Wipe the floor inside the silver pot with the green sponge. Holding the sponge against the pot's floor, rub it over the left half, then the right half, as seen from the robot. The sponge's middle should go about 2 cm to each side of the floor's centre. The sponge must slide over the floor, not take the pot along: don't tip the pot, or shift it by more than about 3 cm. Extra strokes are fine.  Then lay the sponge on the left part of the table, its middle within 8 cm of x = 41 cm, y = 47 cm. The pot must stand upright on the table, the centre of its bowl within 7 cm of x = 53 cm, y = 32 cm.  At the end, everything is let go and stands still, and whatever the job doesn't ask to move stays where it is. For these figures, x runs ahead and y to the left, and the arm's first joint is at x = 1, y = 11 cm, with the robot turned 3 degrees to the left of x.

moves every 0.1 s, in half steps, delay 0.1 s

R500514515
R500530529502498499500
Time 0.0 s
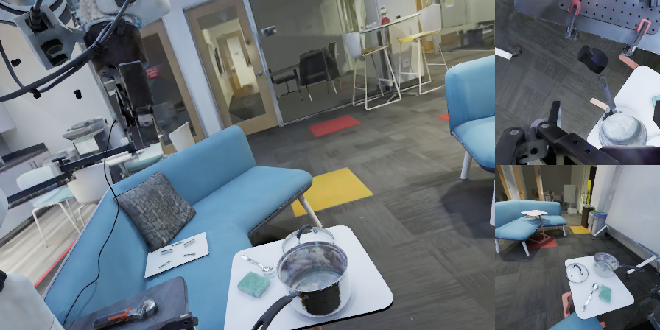C519 R455522356497598478450517585090e348450321

R501562560504496499500
R503588585506494500500
R502614610506492500500
R502630623509492502500
R502640631509490503500
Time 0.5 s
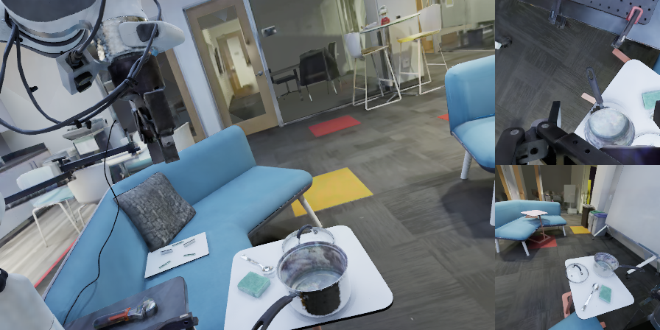C519 R456534368499598481445515582090e354447323

R503642633511488503500
R505644634512488505500
R505646634514486504500
R504648632514486504500
R502652631514486504500
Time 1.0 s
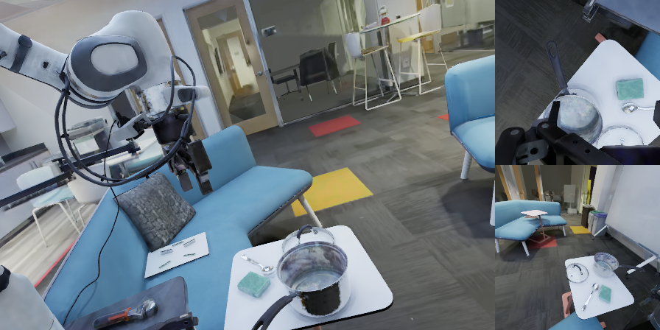C519 R457560392502599488437510577090e373440332

R502658625512488507500
R504660622512488507500
R508666617510488505500
R511672614510488505500
R510682603508492506500
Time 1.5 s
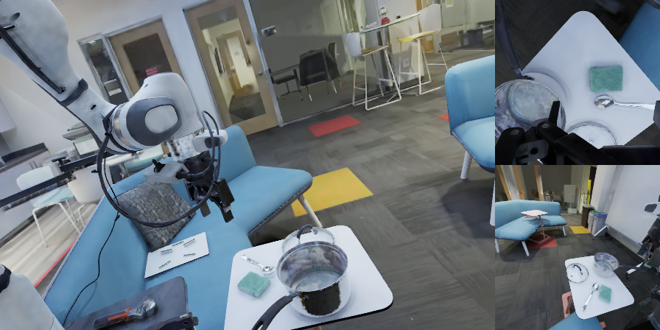C519 R456588412502600496429504571090e402442349

R510690595508494506500
R514686573504498505500
R515678558
R517642543
R517608535
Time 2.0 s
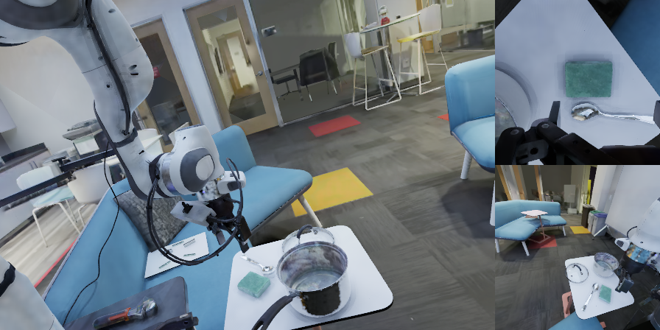C519 R455619425499600500427499568090e428458368

R518562524
R518528518
R518508511
R517498507
R514498504
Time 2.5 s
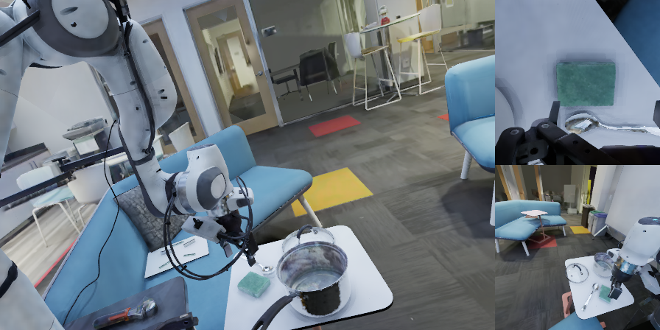C519 R456630428498600500427499568090e434468376

R509498503
hold
hold
hold
hold
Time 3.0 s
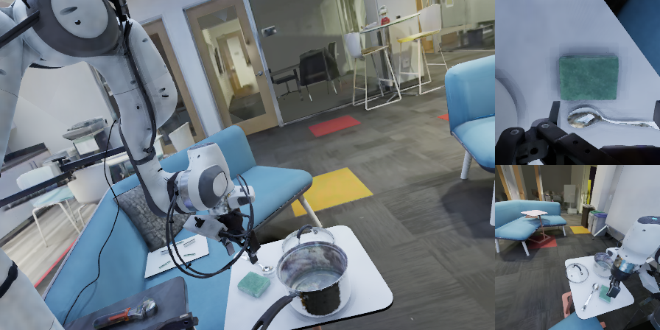C519 R457630428500600500427500568090e433468377

hold
R502518493
R503536491
R507566488
R507590489
R505598494
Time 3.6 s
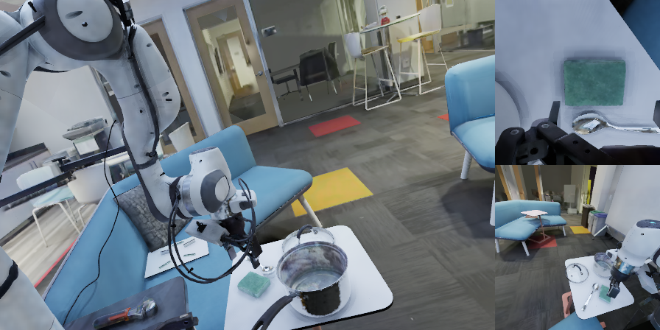C519 R458634426500600499427501568090e434471378

R504596499
R504580505
R505562509
R505538509
R505520509
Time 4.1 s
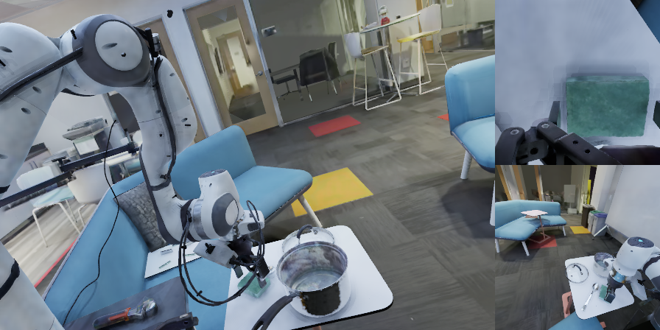C519 R458648425499600499427500568090e438482385

R502508508
R502502506
hold
hold
hold
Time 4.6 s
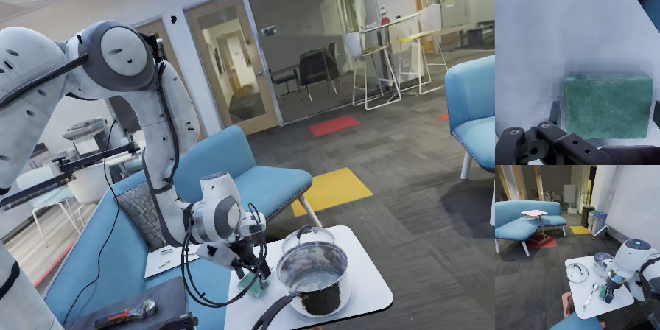C519 R459650426500600499427500568090e438484386

hold
R500502500502500499460
R500502500500500500460
R499502498500500500460
R499500498500500500460
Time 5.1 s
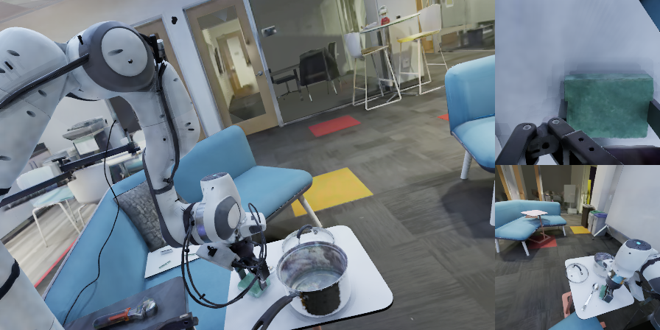C519 R459650426500600500427500568073e438484386

R500500500500500500460
R500500500500500500460
R500500500500500500460
hold
R500478500
R500456500
R501408498500496500490
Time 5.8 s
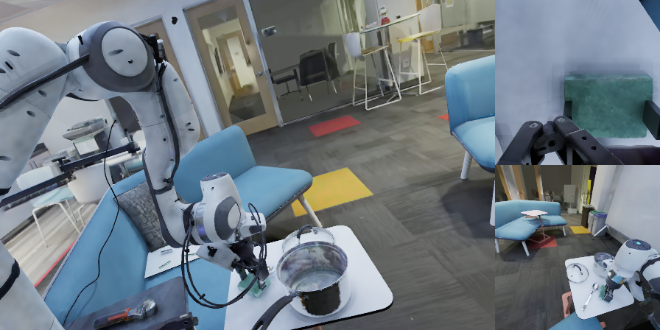C519 R459650426500600500427500568069e438483385

R503364495
R514324477499470502490
R530302460496446501490
R565318430494424502490
R592344410494410500490
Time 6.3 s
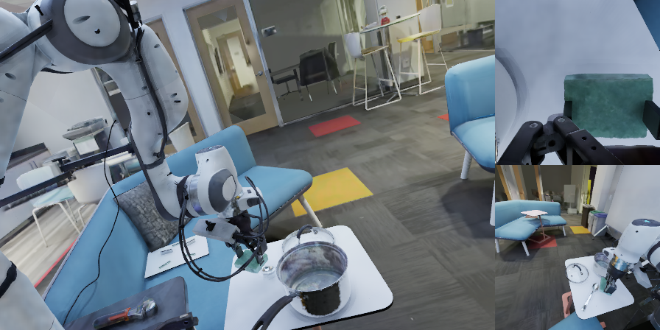C519 R464629429500600502418499557069e437470374

R612398395494402500490
R623442394496396501490
R623476402497404503490
R626494414497410503490
R609502440497434505490
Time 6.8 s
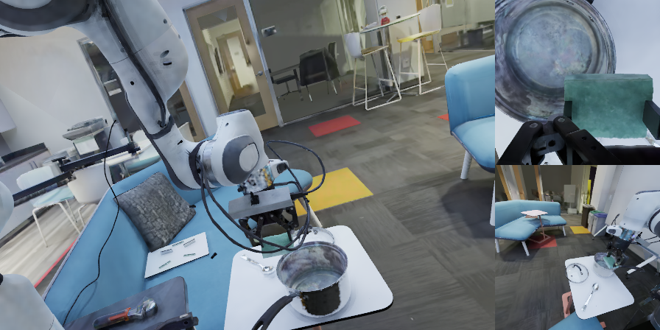C519 R488613411502600500400502503069e441461352

R588506461499454504490
R550506485499472504490
R521502502499482504490
R502498508499488504490
R498494509499492504490
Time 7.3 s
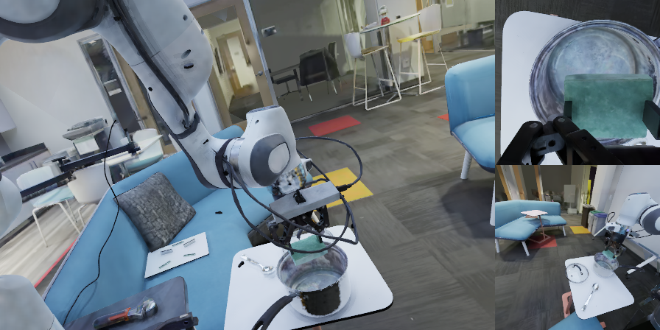C519 R501615403502600500402502481069e447464345

R499492504499494504490
R500492500499494504490
R500494500
hold
hold
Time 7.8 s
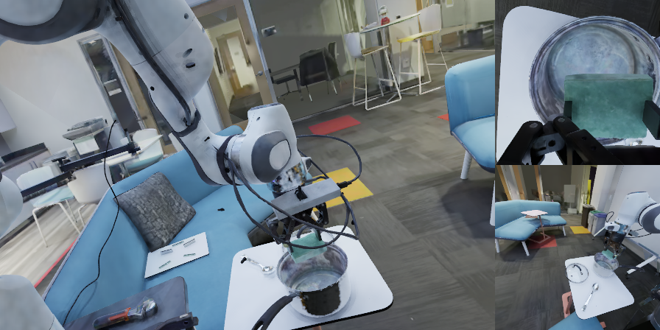C519 R501614403500600500402500478069e447465345

R496502501
R497502503
hold
hold
hold
